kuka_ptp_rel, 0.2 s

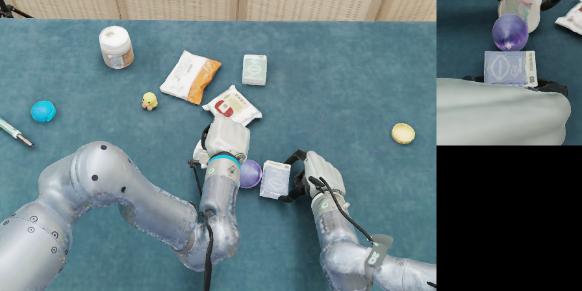R joints 30 -105 27 -90 -29 64 -32, 405 -143 20, 11 70 -71, 99 -15 0, 65, tips -14 92 119, -32 147 130, -32 79 86, -47 75 75, -63 69 70. L joints -97 -117 -12 -64 -13 72 70, 448 -15 45, 11 21 -97, 88 -47 0, 59, tips 3 88 121, 20 140 139, 27 73 101, 42 72 88, 56 65 74. Camera -4 1 858, 51 -1 -86, 1 -100 2

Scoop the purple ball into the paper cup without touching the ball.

R: PTP_REL {A1 0.36, A2 -0.53, A3 0.05, A4 0.39, A5 -0.04, A6 0.26, A7 -0.01}
R: GRIP(56.6)
L: PTP_REL {A1 -2.02, A2 -1.97, A3 -1.64, A4 1.96, A5 -1.24, A6 0.67, A7 1.08}
L: GRIP(56.1)
